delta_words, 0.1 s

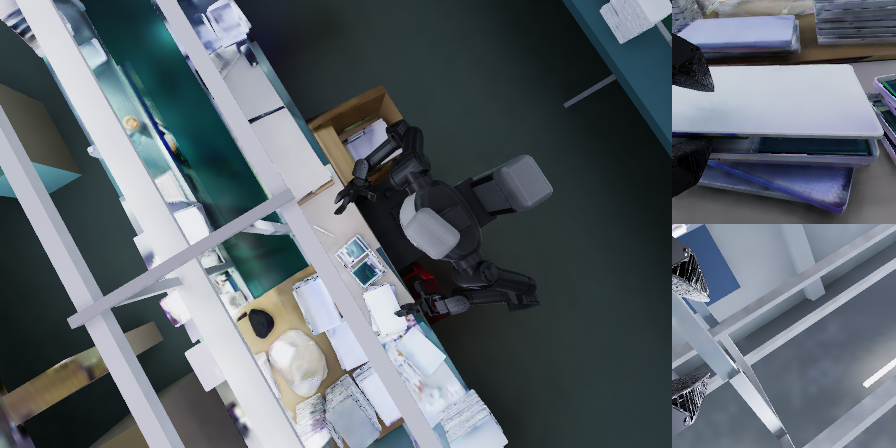R -4 1260 154, -55 -55 -62, 3 -76 65, 65. L 332 1454 -381, -68 67 -31, 60 75 28, 42. Camera 1529, 0 100 6, 100 0 0

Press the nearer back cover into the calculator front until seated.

R right 0 open 1 L right 2 up 3 away 2 tipaway 1 cw 1 tipright 2 open 1
